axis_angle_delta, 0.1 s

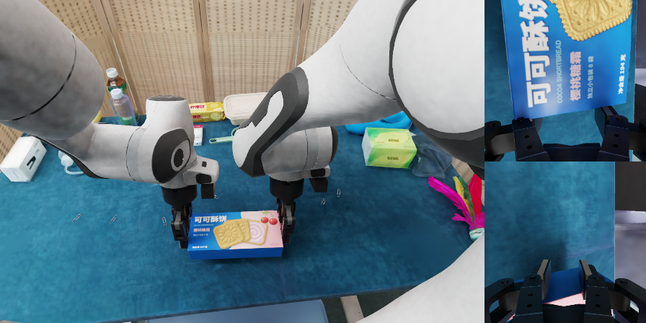R 303 -135 76, -42 1 -91, -91 2 42, 28. L 307 99 77, -34 0 -94, -94 0 34, 50. Camera -52 -32 728, 67 -1 -74, -3 -100 -1

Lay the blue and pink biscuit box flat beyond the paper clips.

right position: 3.2 1.8 0.2; rotation: 0.47 0.48 0.74 0.6; gripper: 2.8
left position: 3.1 0.6 0.1; rotation: -0.91 0.38 -0.17 0.5; gripper: 5.0
